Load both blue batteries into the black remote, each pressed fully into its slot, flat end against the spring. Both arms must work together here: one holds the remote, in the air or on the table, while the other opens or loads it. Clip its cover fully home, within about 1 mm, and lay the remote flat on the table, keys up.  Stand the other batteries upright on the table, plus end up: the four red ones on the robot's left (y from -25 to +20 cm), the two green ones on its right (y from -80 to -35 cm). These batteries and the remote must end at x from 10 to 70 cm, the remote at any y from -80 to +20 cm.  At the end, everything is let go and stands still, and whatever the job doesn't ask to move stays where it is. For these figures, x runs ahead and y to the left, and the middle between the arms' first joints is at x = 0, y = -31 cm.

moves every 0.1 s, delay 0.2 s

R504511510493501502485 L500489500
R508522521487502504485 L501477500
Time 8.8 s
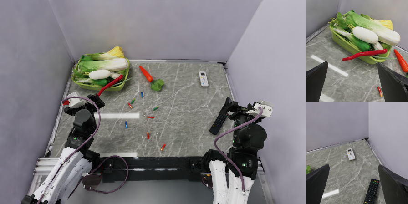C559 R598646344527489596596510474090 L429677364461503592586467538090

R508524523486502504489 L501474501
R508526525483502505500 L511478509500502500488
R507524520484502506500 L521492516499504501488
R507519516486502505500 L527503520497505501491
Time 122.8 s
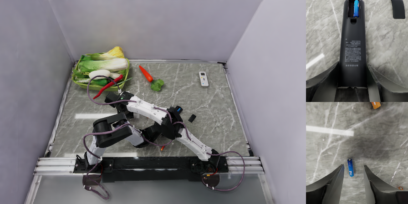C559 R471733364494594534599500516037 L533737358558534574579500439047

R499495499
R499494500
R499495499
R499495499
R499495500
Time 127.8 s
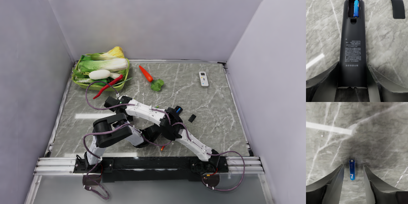C559 R470738361493594533598500522037 L533737358558534574579500439047

R498504500
R499503500
R499502500
R500502500
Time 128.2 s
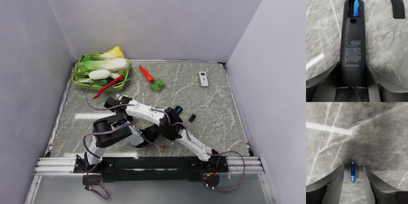C559 R470739361493594533598500522037 L533737358558534574579500439047

hold
hold
R499501500500500500463
R499501500500500500463
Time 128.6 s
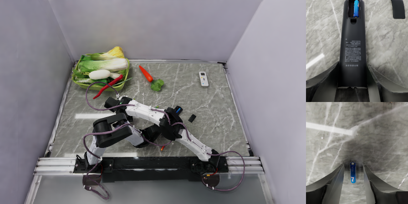C559 R470740361493594533598500522037 L533737358558534574579500439047

R500501500500500500476
R500501500500501500491
R500501500500501500491
R500501500500500500491
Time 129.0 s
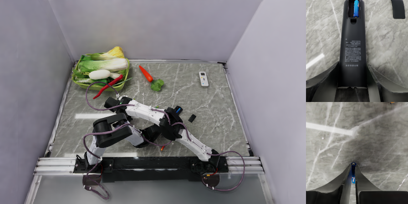C559 R469740361492594533598500522010 L533737358558534574579500439047

R501487500
R502473500
R511459508501504500491
R520449517503508500491
R532456521503511498491
R542460528504514497491
R544460533506516498491
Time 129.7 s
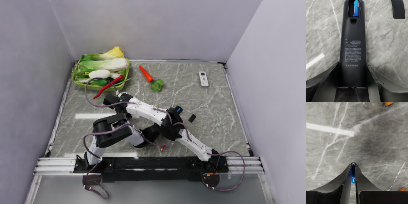C559 R471731362492594533598501520010 L533737358558534574579500439047

R536468526506513498491
R537477523506513497491
R540485521507513496491
R546488523507515495491
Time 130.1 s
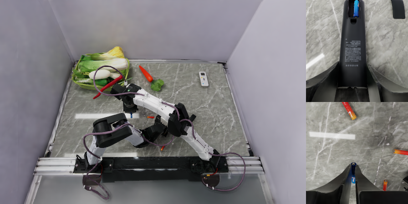C559 R479721370495593538600502509010 L533737358558534574579500439047

R536486524508514498491
R534483528510514500491
R536485527511515501491
R543489526510516499491
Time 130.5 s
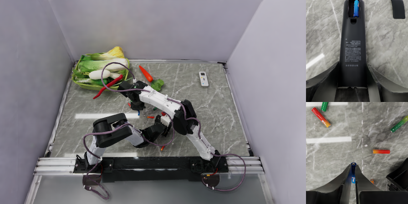C559 R491720374504592539600497498010 L533737358558534574579500439047

R534489524509514500491
R535488525511514500491
R538491523511514500491
R545493520511516498491
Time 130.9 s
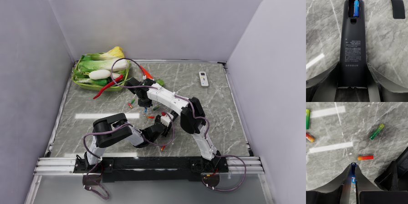C559 R503718380510590544599497485010 L533737358558534574579500439047

R536490520510513499491
R537489521511514499491
R540492518511514499491
R548495515510516498491
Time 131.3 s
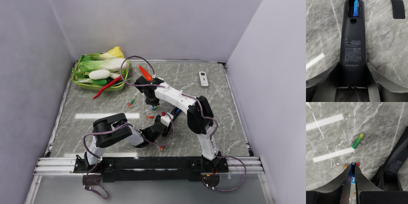C559 R514718383516587547597497474010 L533737358558534574579500439047

R539494515509514498491
R539493515511514498491
R540496513511514498491
R548500509510515497491
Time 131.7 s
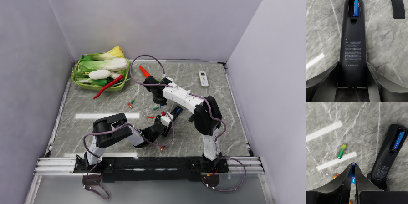C559 R526718385522585549593497463010 L533737358558534574579500439047

R540496511509514497491
R540496511511514497491
R538498508511513497491
R541503504509513496491
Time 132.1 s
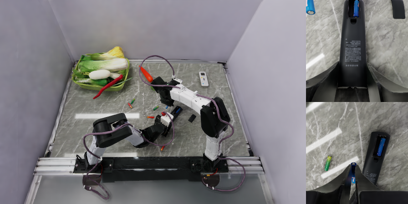C559 R537719385528582549589497454010 L533737358558534574579500439047

R539500506509513496491
R528497509509511497491
R522500508508509497491
R518503506506507497491
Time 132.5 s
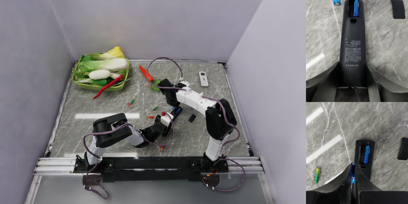C559 R547721384534580550584498445010 L533737358558534574579500439047

R518505506506507497491
R518505505505506497491
R515501506505506497491
R512500507505505497491
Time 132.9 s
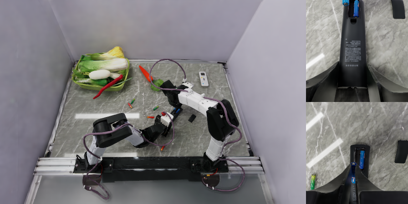C559 R550723384537578550581499442010 L533737358558534574579500439047

R509501507505504497491
R509504506504504497491
R509506505504504497491
R509504505503503497491
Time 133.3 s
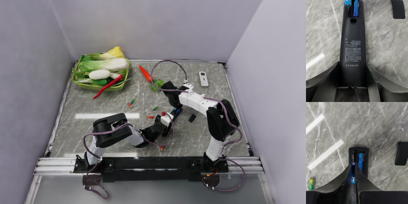C559 R551725384537578551580501441010 L533737358558534574579500439047

R509502505503503496491
R509500505503503496491
R509499505503503496491
R509500505502503496491
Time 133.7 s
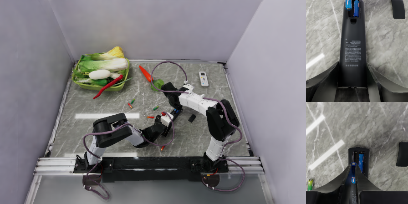C559 R551726384537577551580501440010 L533737358558534574579500439047

R510500504502503496491
R509500503502503496491
R507501502501502497491
R504502501
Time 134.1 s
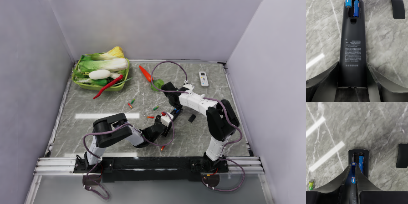C559 R553725385539576552579501439010 L533737358558534574579500439047

R501503500
R500503499
R500503499
R499503499
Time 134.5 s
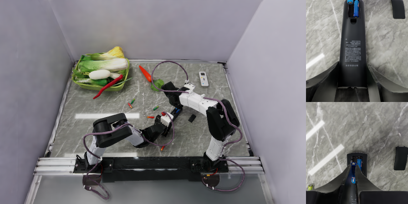C559 R554725386541574553579501438010 L533737358558534574579500439047

R499503499
R499503499
R499502499
hold
hold
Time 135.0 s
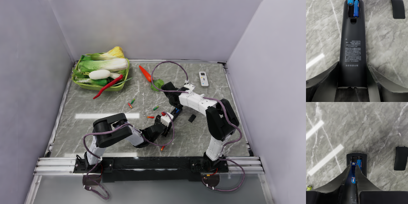C559 R554726386541575552579500438010 L533737358558534574579500439047

hold
R500503500
R501506501
R501507501
R501509502
R500509503
R500508503
R499506503
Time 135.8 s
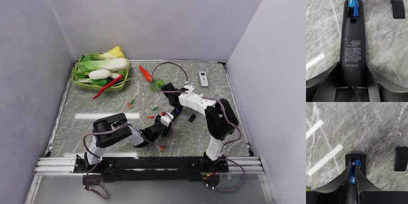C559 R554728386541575552579500438010 L533737358558534574579500439047

R499503502
R499501502
hold
hold
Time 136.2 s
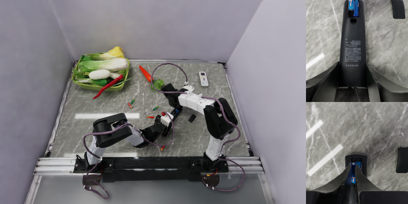C559 R554729386541575552578500438010 L533737358558534574579500439047

hold
hold
hold
hold
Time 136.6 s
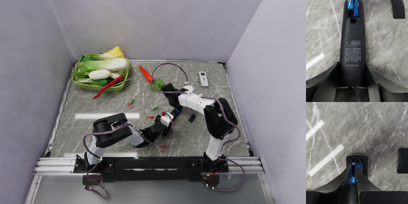C559 R554729386541574553578501438010 L533737358558534574579500439047

hold
R500503499
R499504499
R499506499
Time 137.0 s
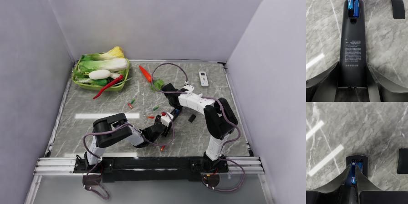C559 R554729386541574553579500438010 L533737358558534574579500439047

R498507500
R498507500
R498507499
R498505499
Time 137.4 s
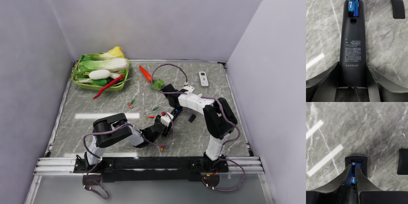C559 R554731386541575552579500438010 L533737358558534574579500439047

R498503499
R498502499
R498502499
R498501499
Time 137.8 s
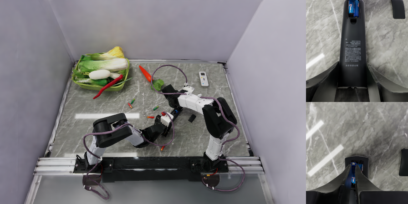C559 R554732386541574553579500438010 L533737358558534574579500439047

R498501498
R498500499
R499500499
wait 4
R499500498
R499500498
R499500497
R499500497
R499500497
R499500498
R499500497500500499514
R499500497
R500499498
R500499499500501499489
R501499500501501500488
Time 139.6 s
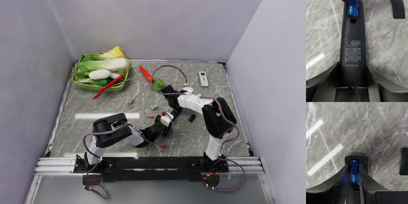C559 R553732386541575552579500439022 L533737358558534574579500439047

R501499501501501500491
R500498502
R500499502
R500499502
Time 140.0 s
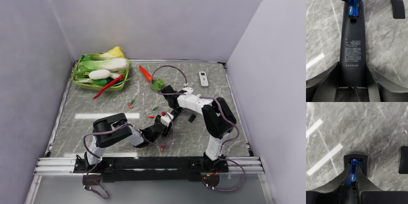C559 R554733385541575552578500438011 L533737358558534574579500439047

R500499502501500500506
R500499502501500500506
R500499502501500500505
R501499502
R500499502
R500499502
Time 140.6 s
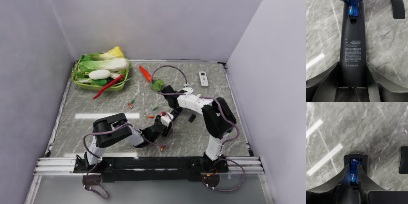C559 R554733385541575552578500438016 L533737358558534574579500439047

R500493502
R500488501
R501486502498500501500
R501483502496500503500
R501484503491500508500
R500489502485499513500
R502495499480499516500
R500499497477498517500
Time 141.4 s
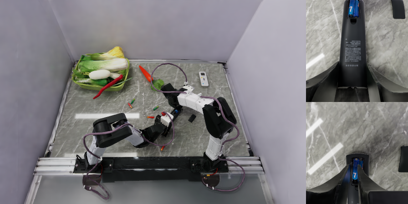C559 R554729387539578549578500437016 L533737358558534574579500439047

R497504493475496517500
R495507490474495518500
R495506489474495518500
R495503489475496519500
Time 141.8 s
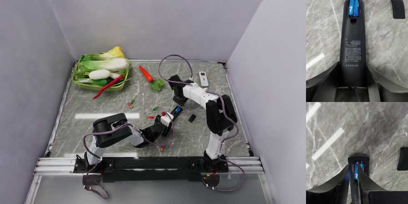C559 R555729389529589536576501436016 L533737358558534574579500439047

R494501490475496520500
R494501490475497520500
R494499489481497516500
R493498487486497512500
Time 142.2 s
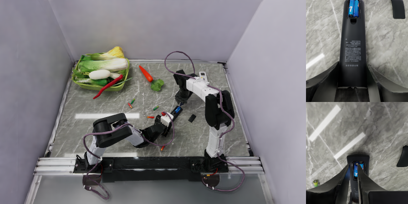C559 R556731390514598516577499436016 L533737358558534574579500439047

R493495486491497508500
R493493490494497507500
R494493493496498506500
R495494495497498505500
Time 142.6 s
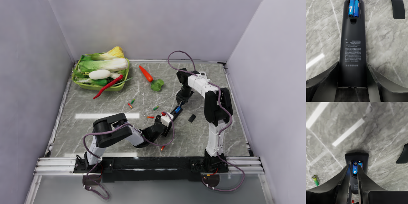C559 R555732388508599507577498436016 L533737358558534574579500439047

R496494497497499504500
R498495499498499503500
R499496500
hold
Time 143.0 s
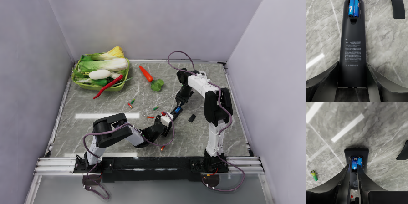C559 R554731387504600504578499438016 L533737358558534574579500439047

R502502499
R501502500
R501502500
R501502500
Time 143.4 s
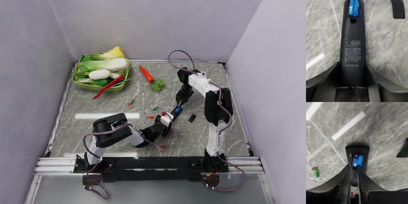C559 R554730387503600503579500438016 L533737358558534574579500439047

R501502500
R501502500
R501502500
R501502500
R501502500
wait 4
R501503500500500500491
R502505500500500500491
R503506499500501500493
R504508499
R503506500
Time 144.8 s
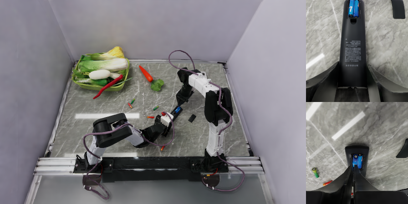C559 R554731387503600503578500438005 L533737358558534574579500439047

R501504501
R499502502
R499502501
hold
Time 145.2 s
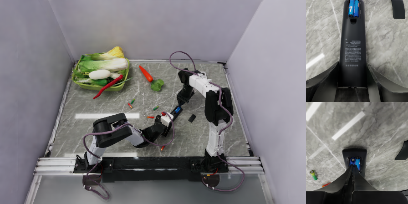C559 R555732386503600503578500437004 L533737358558534574579500439047

hold
hold
hold
hold
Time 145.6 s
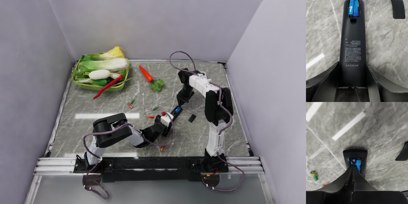C559 R555733387503600503578500437004 L533737358558534574579500439047

R499502500
R499504500
R499505499
R498505498
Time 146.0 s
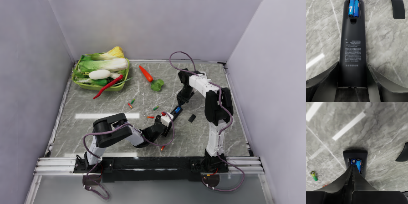C559 R555733387503600504578500437004 L533737358558534574579500439047

R496504496
R495505495
R493506493
R492506491
